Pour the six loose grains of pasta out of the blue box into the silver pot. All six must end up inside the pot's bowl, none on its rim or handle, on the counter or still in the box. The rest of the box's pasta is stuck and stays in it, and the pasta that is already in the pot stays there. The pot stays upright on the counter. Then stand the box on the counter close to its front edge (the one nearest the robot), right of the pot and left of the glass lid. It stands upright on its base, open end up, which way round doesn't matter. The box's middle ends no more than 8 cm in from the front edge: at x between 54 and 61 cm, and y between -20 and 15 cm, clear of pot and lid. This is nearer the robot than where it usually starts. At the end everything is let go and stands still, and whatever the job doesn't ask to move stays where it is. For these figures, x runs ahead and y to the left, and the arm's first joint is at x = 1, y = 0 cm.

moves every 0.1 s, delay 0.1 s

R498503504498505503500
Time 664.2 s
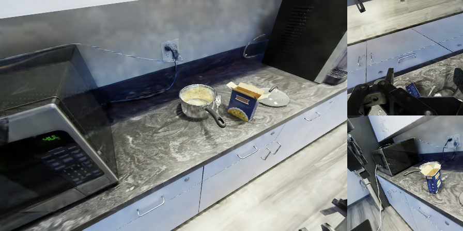C543 R615552298471595504406472479088e667492180

R495505508495510506500
R492508513493516510500
R491511518491520513500
R490512520490522514500
R490513521489523514500
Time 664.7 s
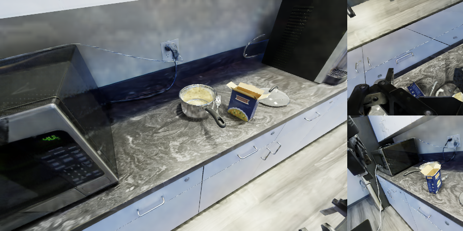C543 R613554301463593503407463494088e666490182

R490512521489523514500
R489512521489523514500
R489512521489523514500
R490513520489523514500
R490513520489523514500
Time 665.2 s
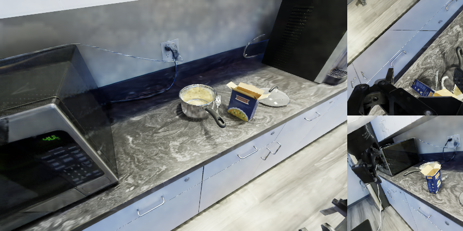C543 R609559308449586503417450524088e664486188

R490513521490523514500
R490513521490523514500
R491513521489523514500
R490514520489523514500
R490514521489523514500
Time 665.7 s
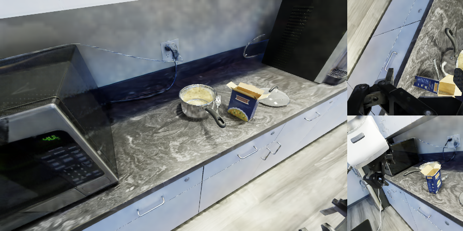C543 R606564315436577509437442551088e663482194

R489514521489523514500
R488514521489523514500
R487514521488523514500
R487515521488523514500
R488515521488523513500
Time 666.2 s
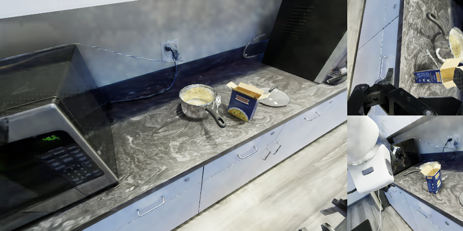C543 R602569322428567519464441572088e663480201

R489516521489522513500
R489516521489522513500
R489517522489522514500
R490518522489522513500e492492532
R491519523489522513500e489491534
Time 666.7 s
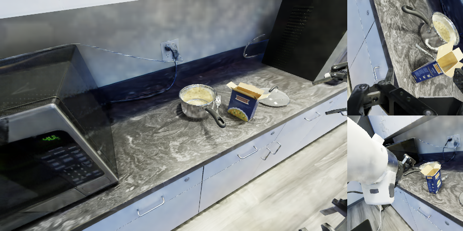C543 R598575329424557531497449586088e662477210

R492519524490521512500
R491519526490521512500
R491518528491521511500
R491518530491522511500
R492519531490522511500
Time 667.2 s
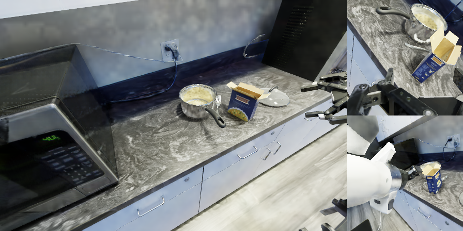C543 R594581335425549544529463589088e658475220

R492520531490522511500
R492521531490521511500
R491521531491521511500
R493515525494515508500
R492513523495513507500
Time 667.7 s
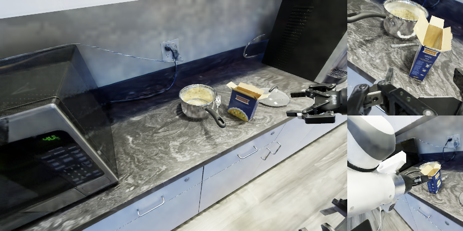C543 R591589342432545558556482581088e651473231

R492511522495512507500
R491509521496512507500
R492507517497509506500
R492506515497508505500
R493505514498508505500
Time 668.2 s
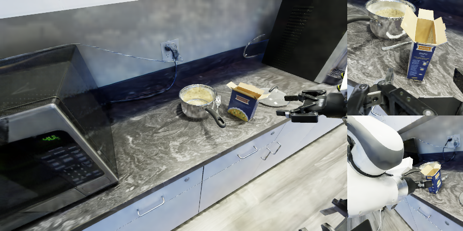C543 R590593347437544564568492573088e645474238

R493504514498508505500
R492504514498508505500
R492505514497507505500
R493504513498506504500
R494502510499504503500
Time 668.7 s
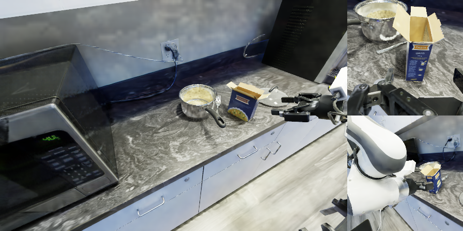C543 R589596350441543568575497567088e642474242

R494500508499503503500
R495498507499502502500
R495497506500502502500
R495497506
R495498505
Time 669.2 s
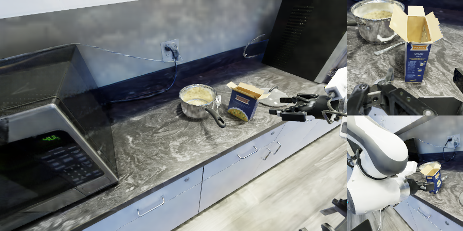C543 R588596351442543569576499565088e641475243

R497499503
R499500502
hold
hold
hold
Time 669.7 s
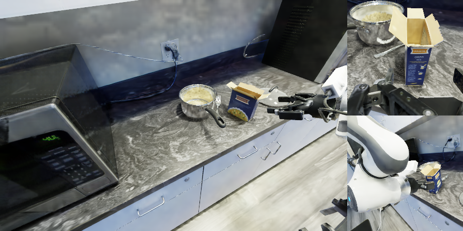C543 R587596352442542570577500564088e639475244

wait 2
R493510507
R485520514
R478530521
R473537526
R471539530
R471538534
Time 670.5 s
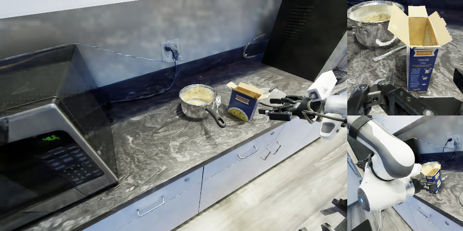C543 R582601357442541570577501563088e633478251

R476531531
R481524526
R488515518499500499460
R494508510499500499460
R498503505500500500460
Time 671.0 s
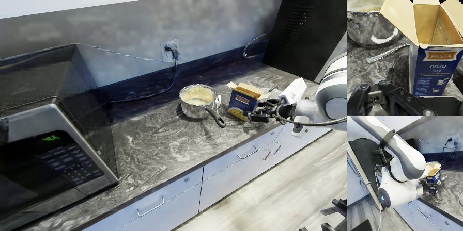C543 R574611366442542570577500564082e622484262

R500500502500500500460
R501499501500501500460
R501499501500501500460
R501499500500500500460
R501499500500500500460
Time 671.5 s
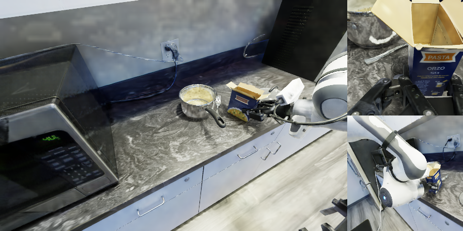C543 R574611367442542570577500564047e621485263

R501499500500500500460
R501499500500500500460
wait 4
R501497500
R501495500
R501487500
R501479500
R501465500
R500453499
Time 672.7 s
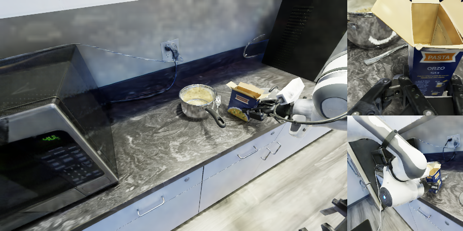C543 R574610367442542570577500564047e621484262

R500458498
R499468495
R498481494
R498492492
R498496492
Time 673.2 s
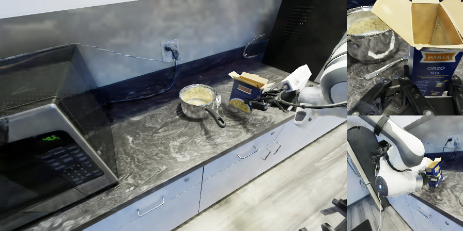C543 R574600369443541571578500562047e626481257

R498497492499497499490
R498496493
R499495494
R500495496
R501496497
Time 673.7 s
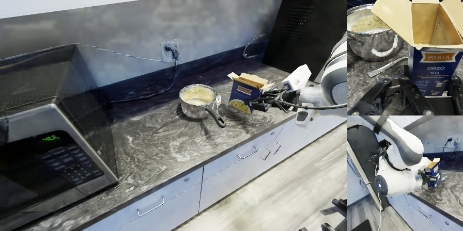C543 R573600367442542569577500564047e626481257

R501498499
hold
hold
R501502502
R501502502
R501501502
R501501502
R501501502
R500501502
R500501501
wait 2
R497492501497501504490
R495483501495501507490
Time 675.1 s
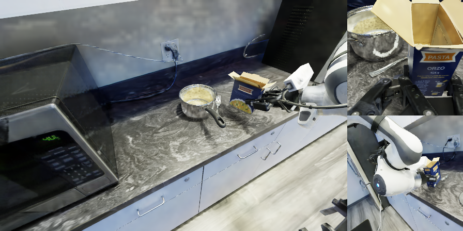C543 R574599367442542569577500564047e627480255

R490471502491501512490
R486460503489501516490
R481454503487501519490
R478452503487502520490
R474456502486502520490
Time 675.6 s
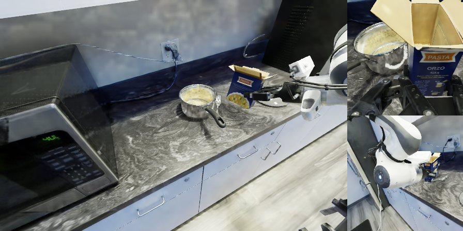C543 R569590367435540564575522563047e630478253

R472460502485502520490
R469466503485502520490
R466469504485502521490
R463473504485501521490
R459475505486501522490
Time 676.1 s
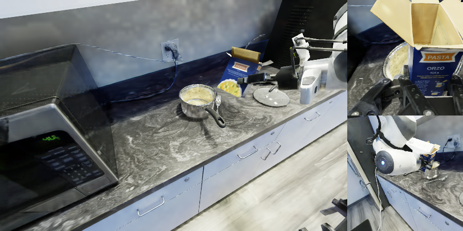C543 R559577367427534559567551553047e632477249

R457478506486501522490
R455482507486500522490
R452487509485501522490
R450490510485501523490
R449493511485502523490
